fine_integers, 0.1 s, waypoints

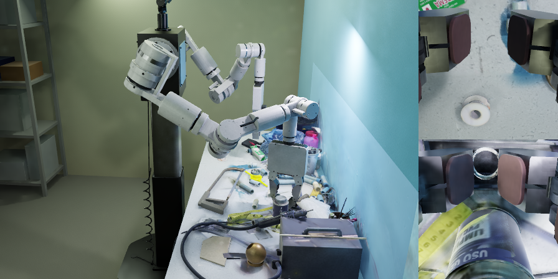R 532 -287 19, 0 -1 -100, 91 -41 1, 22. L 439 206 156, 0 0 -100, -20 -98 0, 38. Base. Camera 287 -1847 884, -4 94 -34, 100 5 0
53159,-28715,1948,26309,16941,-72,2218,43866,20581,15554,-31235,3173,80,3818,0,0,0

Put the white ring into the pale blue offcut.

53359,-28706,2148,26339,16931,39,3241,43882,20573,15555,-31225,3226,-83,3801,-15,0,-8
